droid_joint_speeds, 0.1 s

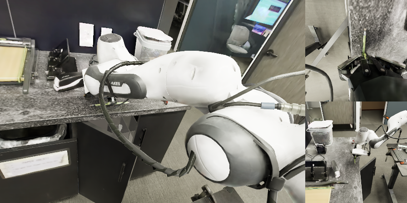R joints 19 60 -5 -57 -8 126 110, 804 195 29, 22 -14 -97, 98 5 21, 7. Camera 187 360 551, 69 -43 -59, -35 -90 25

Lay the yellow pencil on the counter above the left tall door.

[0.00, 0.00, 0.00, 0.00, 0.00, 0.00, 0.00, 1.00]
